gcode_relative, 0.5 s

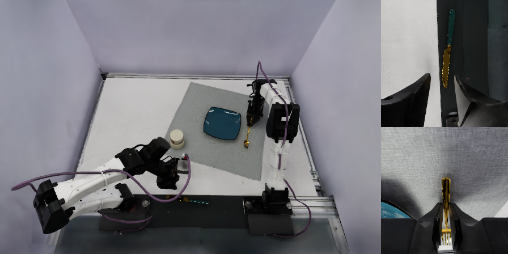R 421 -288 19, -5 1 -100, -29 -96 1, 8. L 63 86 129, -17 -72 -68, -98 2 21, 33. Camera -178 33 962, 52 0 -86, 1 -100 1

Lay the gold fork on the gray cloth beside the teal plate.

T1 G91 G1 X-0.4 Y-0.4 Z0.4 A0.0 B0.1 C0.1 S0.0
T2 G91 G1 X0.0 Y0.0 Z0.0 A0.0 B0.0 C0.0 S31.9
